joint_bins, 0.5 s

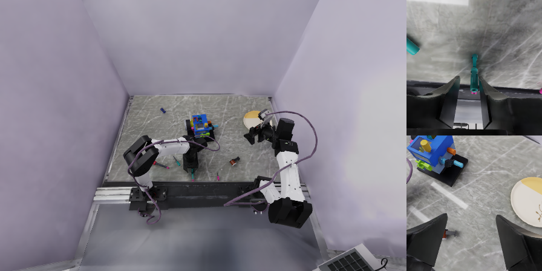R joints -13 50 47 -32 -42 -25, 267 -258 228, 74 52 -42, 58 -82 0, 81. L joints -55 99 59 -51 0 -59, 130 72 27, -1 2 -100, 7 -100 -2, 33. Camera -196 22 937, 53 -3 -85, -2 -100 2

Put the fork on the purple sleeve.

128 128 128 128 128 128 239 128 128 127 129 128 128 96
